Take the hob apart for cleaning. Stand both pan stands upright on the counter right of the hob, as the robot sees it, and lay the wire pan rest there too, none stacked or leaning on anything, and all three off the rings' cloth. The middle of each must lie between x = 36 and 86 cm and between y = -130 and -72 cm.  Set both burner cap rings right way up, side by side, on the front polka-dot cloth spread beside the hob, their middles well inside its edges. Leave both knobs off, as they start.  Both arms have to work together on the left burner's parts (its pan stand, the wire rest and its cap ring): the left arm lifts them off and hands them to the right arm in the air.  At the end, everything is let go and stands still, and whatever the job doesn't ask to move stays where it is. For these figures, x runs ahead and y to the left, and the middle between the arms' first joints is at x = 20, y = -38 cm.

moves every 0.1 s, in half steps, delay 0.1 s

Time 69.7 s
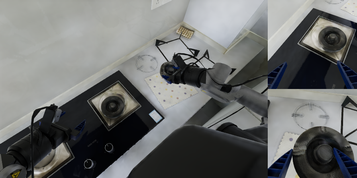C560 R552666379462564566580487559080e627619288 L436648302527562574594499466097e418625189

R545520527500518500490e492530489 L486502484
R532532517498512500490 L490502486
R522536513500510500490 L490502488500498500500
R513538506 L492500489
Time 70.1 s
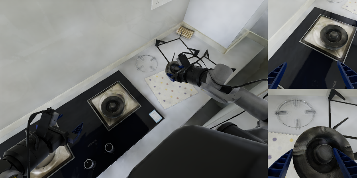C560 R559672383469564570585486550080e626624286 L434649299526562574594499467097e418625185

R506538501 L492500489502498500500
R504534501 L491500491
R502530500 L493502491500498500500
R502518500 L495500493
